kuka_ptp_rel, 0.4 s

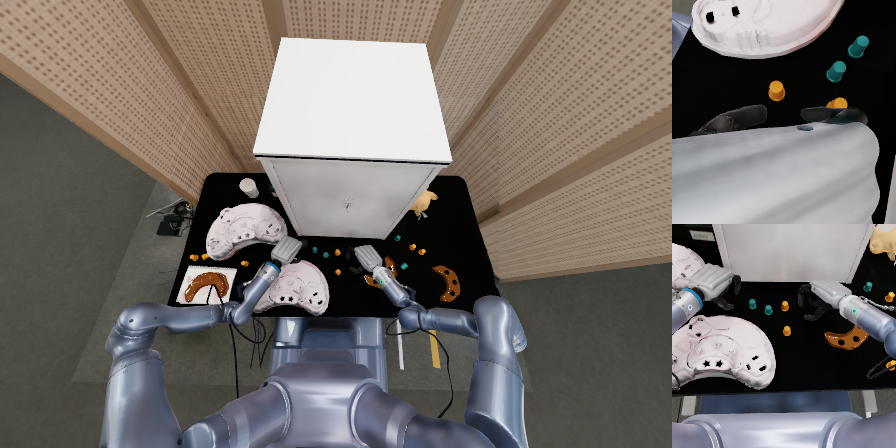R joints 44 -92 6 -87 -57 49 -14, 379 -95 84, -18 60 -78, 96 29 0, 33, tips 5 100 112, -7 129 139, -14 88 86, -30 82 72, -47 87 67. L joints -42 -92 -8 -90 55 54 34, 415 104 97, -1 -37 -93, 96 -28 10, 38, tips -14 104 118, -4 134 140, 8 84 88, 24 83 75, 41 91 65. Camera 222 -24 901, 37 -1 -93, 0 -100 2

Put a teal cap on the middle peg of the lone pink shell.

R: PTP_REL {A1 -0.31, A2 0.42, A3 -0.01, A4 -1.00, A5 0.84, A6 1.18, A7 -1.61}
R: GRIP(38.6)
L: PTP_REL {A1 -7.94, A2 -7.44, A3 -2.00, A4 9.08, A5 -7.07, A6 -5.60, A7 1.94}
L: GRIP(35.6)
